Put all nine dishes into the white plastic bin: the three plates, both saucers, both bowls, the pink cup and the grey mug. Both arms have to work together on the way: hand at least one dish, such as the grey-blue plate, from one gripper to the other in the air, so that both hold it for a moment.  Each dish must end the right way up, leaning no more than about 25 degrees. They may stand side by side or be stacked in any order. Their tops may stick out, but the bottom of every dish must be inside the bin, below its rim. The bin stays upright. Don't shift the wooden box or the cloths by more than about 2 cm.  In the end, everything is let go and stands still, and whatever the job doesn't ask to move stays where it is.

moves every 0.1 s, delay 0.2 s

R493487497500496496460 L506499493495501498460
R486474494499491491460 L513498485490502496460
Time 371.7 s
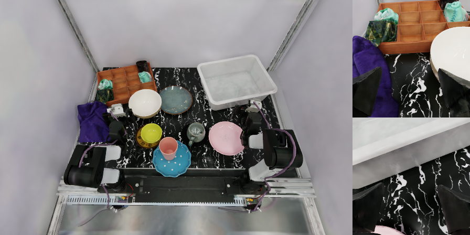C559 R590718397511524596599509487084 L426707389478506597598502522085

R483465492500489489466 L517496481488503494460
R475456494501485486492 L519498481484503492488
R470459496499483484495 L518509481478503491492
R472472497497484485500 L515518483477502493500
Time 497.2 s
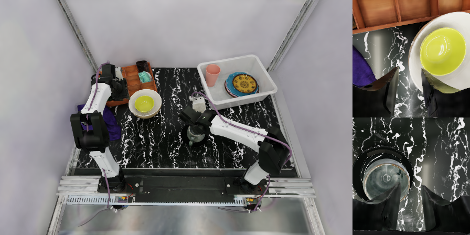C559 R534705368519572567596471504031 L431705409511584553598481510032

R499497501
R499497501
R499497500
R499497501
R499497501
R499498500
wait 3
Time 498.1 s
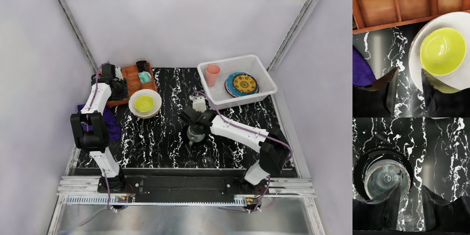C559 R534704368519572567596472503031 L431705409511584553598481510032

hold
R500513503
R501525506
R503531505
R507536502
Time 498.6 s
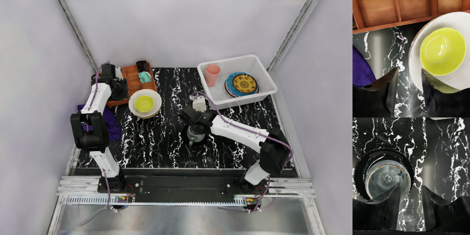C559 R533704368518571568596473503031 L431705409511584553598481510032

R507534502498499498500
R508533502
R509534502498500498500
R510535502497500498500
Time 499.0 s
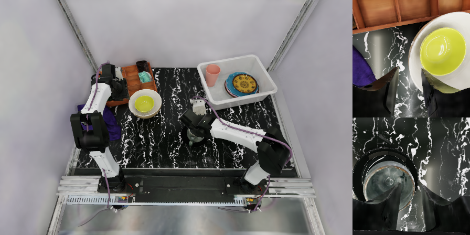C559 R534711369517570569597474503031 L431705409511584553598481510032

R508529501497499498500
R507523501497499497500
R505518499496499497500
R505517498496499497500
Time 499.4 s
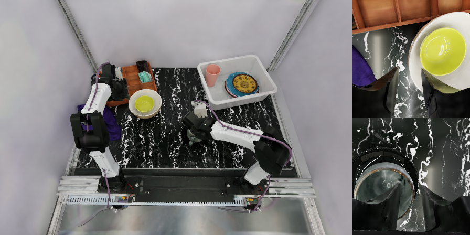C559 R535716369516570570597475502031 L431705409511584553598481510032

R506517497495499496500
R506518497495499496469
R506516497495499496469
R505512497496499498480
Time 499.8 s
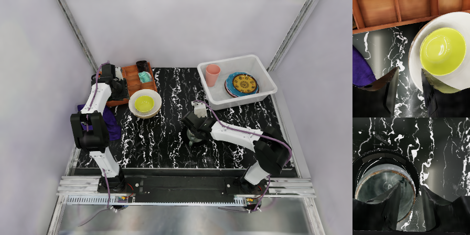C559 R535717370516570570597475503025 L431705409511584553598481510032

R503510497497500499500
R503510496497500499496
R503510496497501499495
R503510496497501499495
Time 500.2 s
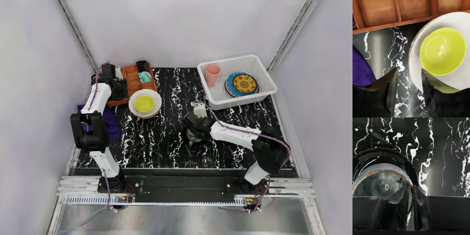C559 R536718370517570570596473504005 L431705409511584553598481510032

R503510496497501499495
R503509496497501499495
R503509496497501499495
R503507496497501499495
R503506496497501499495
R503490496497501499495
R503473496497500499495
R505451498497497499495
R506428502499495500495
R505410507502492503495
R505424505504493504495
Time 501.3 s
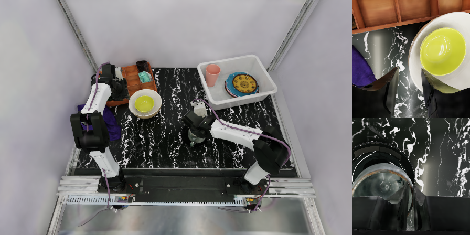C559 R537715369518573565595470507005 L431705409511584553598481510032

R508423502504491503495
R512425503502490501495
R514417509501488500495
R510430509503491502495
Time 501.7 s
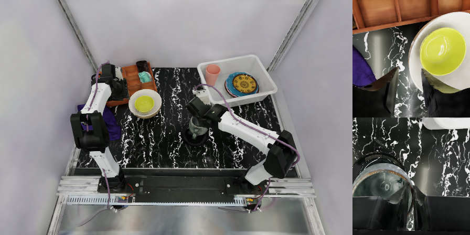C559 R538696371512573567595472513005 L431705409511584553598481510032

R513440514503490502495
R516452516501489500495
R518455524501488501495
R518454534503489502495
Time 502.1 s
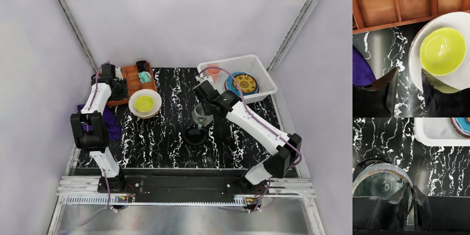C559 R541679376507574567594472521005 L431705409511584553598481510032

R514464536504487502495
R511470536503486502495
R510474538503485503495
R510473541505486504495
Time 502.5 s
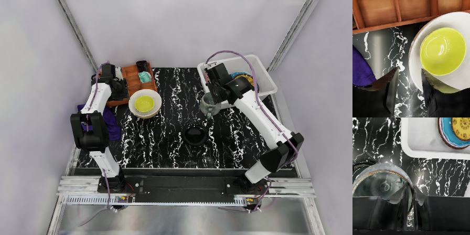C559 R550671388502576565592472529005 L431705409511584553598481510032

R509474542506486504495
R509476541507486504495
R507477542507485504495
R507477543508485504495
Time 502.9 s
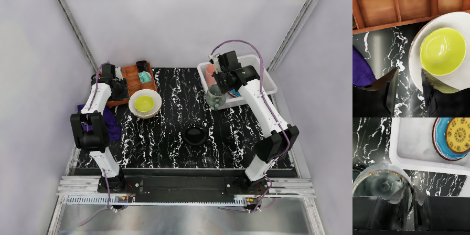C559 R556671400496578563589474538005 L431705409511584553598481510032

R507477545508486505495
R507479543508486504495
R506483542508486504495
R505487539507486504495
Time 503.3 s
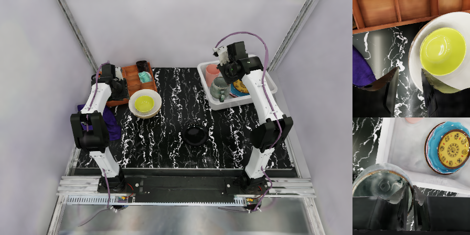C559 R562672412490578562586475545005 L431705409511584553598481510032

R503490538507486504495
R502492537507487504495
R500496536507487504495
R499499533507487504495
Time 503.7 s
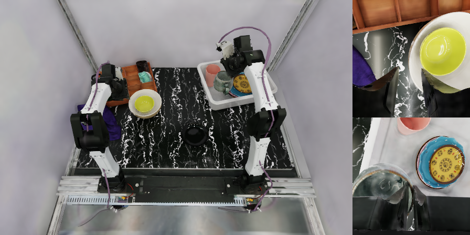C559 R567676425484577561582476552005 L431705409511584553598481510032

R496503530507488504495
R494505528507488504495
R491507526508489504495
R488506529510489505495
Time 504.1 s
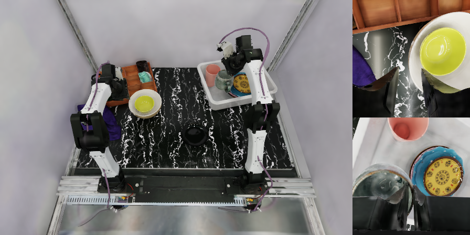C559 R570686435479579557577478559005 L431705409511584553598481510032

R486506526512490505495
R485506522511492505495
R485504518511494505495
R486490516512495505495
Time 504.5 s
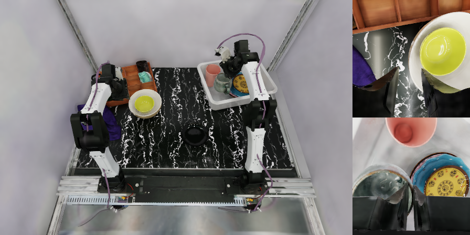C559 R569697439474580554573480565005 L431705409511584553598481510032

R486480518514496505495
R486474516514496505495
R486472514514496505495
R486472511513496505495
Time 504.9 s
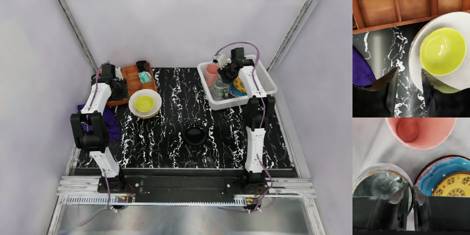C559 R569709441473581553572480567005 L431705409511584553598481510032

R486469510512496505495
R486464511513496505495
R486462511513496505495
R486465510513497505495
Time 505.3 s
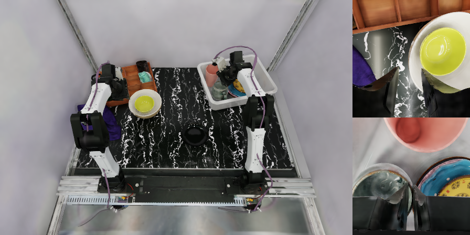C559 R569714441473581552572481567005 L431705409511584553598481510032

R487463508512497505495
R487459508512497505495
R487453510513497505495
R487451510513497505495
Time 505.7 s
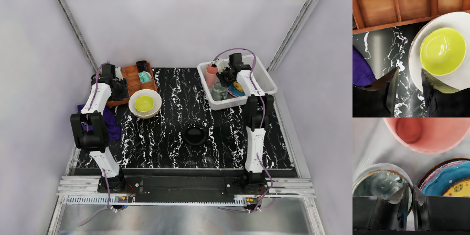C559 R569717441473581552572481567005 L431705409511584553598481510032

R487452509513497505495
R487452509512497505495
R489454508512497504495
R492457507510498503495
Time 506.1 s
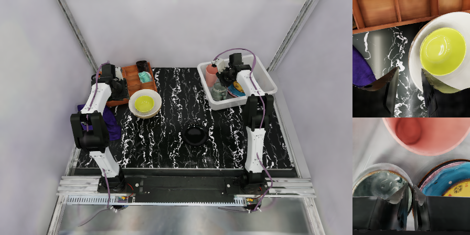C559 R568716442472580553571480567005 L431705409511584553598481510032

R494466506509499502495
R496479505506499501495
R497495502
R498508500
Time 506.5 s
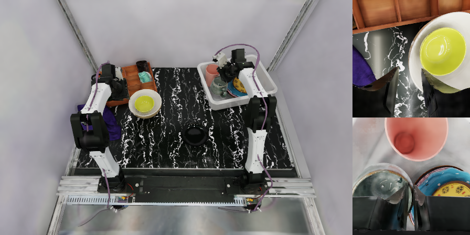C559 R567705444469573560571476566005 L431705409511584553598481510032

R499512499497500500495
R499512499497500500495
R500512499497501500495
R500512499497501500495
R500511499497501500495
R500511499497501500495
R501511499497501500495
R501511499497501500495
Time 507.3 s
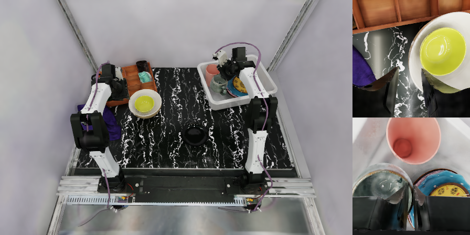C559 R566702445468572562571475566005 L431705409511584553598481510032

R501510499
R501507499
R501503499
hold
R501499499
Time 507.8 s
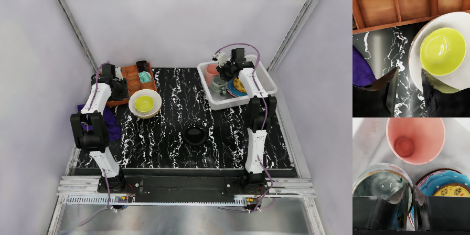C559 R566705445468573561571476566005 L431705409511584553598481510032

R501499499
R499512497499500500495
R497525494498500502495
R495537493498500502495
R494539493498500503495
R494522500503499503495
R494509507506499503495
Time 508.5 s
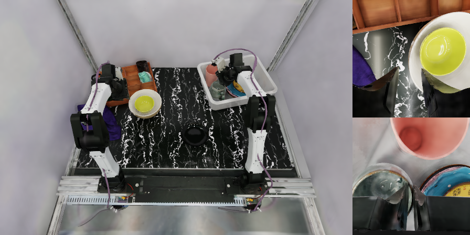C559 R566716441468577555572481567005 L431705409511584553598481510032

R495502507506499503495
R496503502503499502495
R496503498501499501514
R497503497500499501514
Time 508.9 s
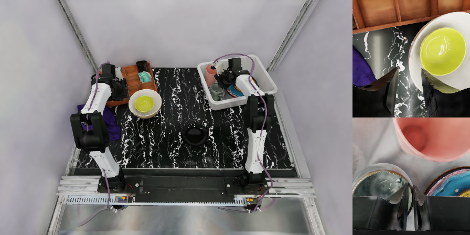C559 R565719443467574558572480566005 L431705409511584553598481510032

R497503496500499501512
R498504496
R499503496
R499499497
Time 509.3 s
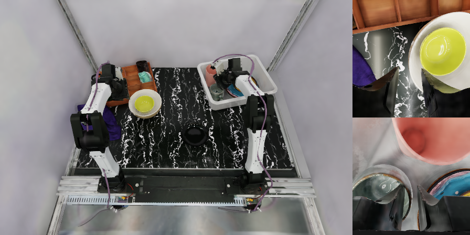C559 R565720443467574559572480566018 L431705409511584553598481510032

R499495499
R497483497
R495472495
R493461492
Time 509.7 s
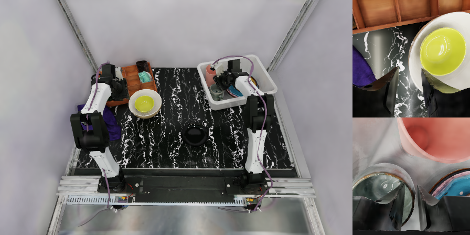C559 R564721442466574558572481566018 L431705409511584553598481510032

R492454490
R489445480502503498500
R487441469502506496500
R487447462501508494500
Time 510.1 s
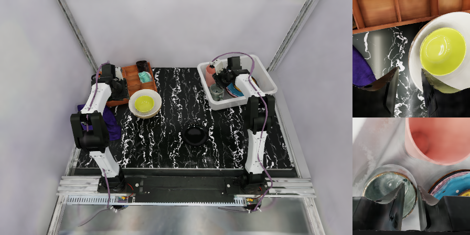C559 R562713441465573559572480567018 L431705409511584553598481510032

R489457461500509493500
R493475462498510492515
R497491461496512492515
R496503459495513491511
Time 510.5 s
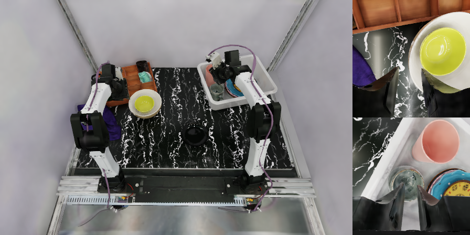C559 R553693432467568565572474564020 L431705409511584553598481510032

R494505458497513491500
R492506459499513491500
R491506461501513492500
R492508466503514492500
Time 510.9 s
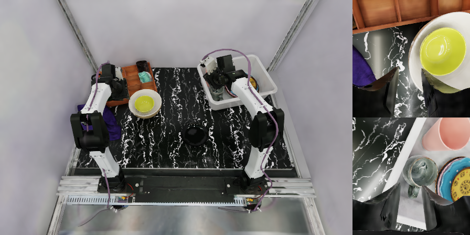C559 R548691419475572565574471560032 L431705409511584553598481510032

R492510470504515492500
R492513472505515492500
R491515473506515492500
R491516474506515492500
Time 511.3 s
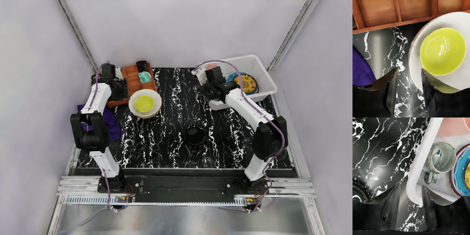C559 R541694405483573566576467556032 L431705409511584553598481510032

R491515475507516492500
R490514477507516492500
R490514477507516492500
R489515477507516492500
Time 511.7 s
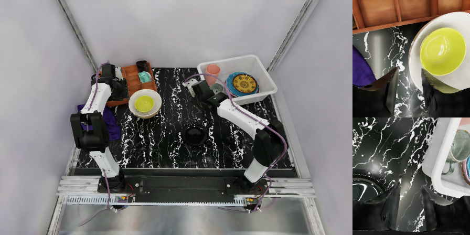C559 R533700394492572568577461551032 L431705409511584553598481510032

R489518478507517491500
R489523477506517490500
R490530477504516488500
R491533476503516487500
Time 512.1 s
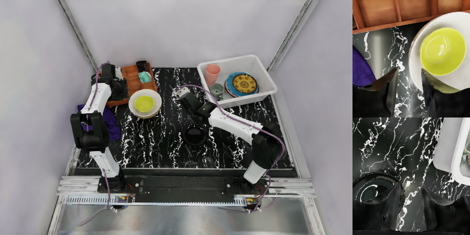C559 R524702385498568573580457543032 L431705409511584553598481510032

R491529477504516487500
R489524479506515488500
R488519481507514488500
R497513489506512489500
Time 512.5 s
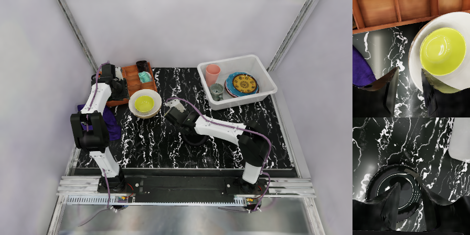C559 R516711375507568573580452536032 L431705409511584553598481510032

R500512492506511489500
R503510494505510489500
R501509494506509489500
R501510494505507489500
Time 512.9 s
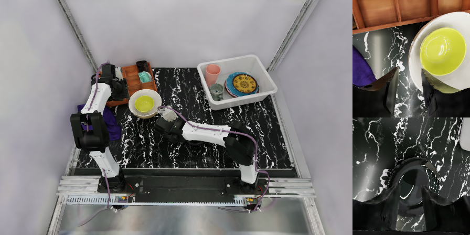C559 R509716369513566574581450530032 L431705409511584553598481510032

R505509495505506488500
R507507498505506488500
R507505501505505488500
R507505501505504489500
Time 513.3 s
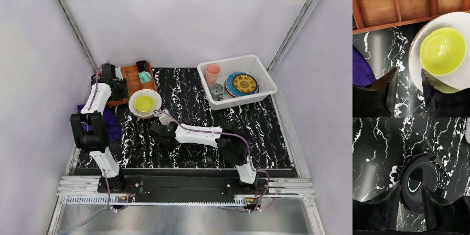C559 R505718366517566573582449527032 L431705409511584553598481510032

R507505500505504488500
R507505500505504488500
R507504502506503488500
R510504503505503488500
